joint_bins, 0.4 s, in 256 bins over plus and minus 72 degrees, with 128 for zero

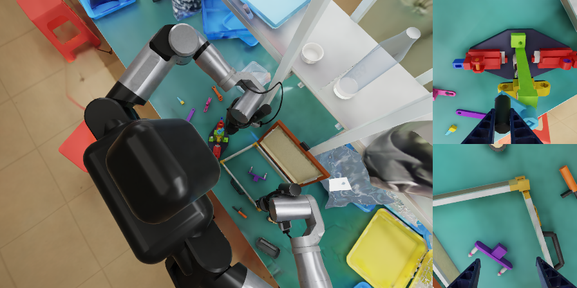R joints -56 -86 62 -129 -79 69 77, 271 -254 155, 0 0 -100, -96 29 0, 54. L joints -103 43 -98 -95 104 76 62, 321 99 172, -12 12 -98, -70 -71 0, 16. Camera 118 -109 1044, 13 19 -97, 81 -58 0

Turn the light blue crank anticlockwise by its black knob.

128 128 128 128 128 128 128 133 128 138 126 113 125 125 124 32
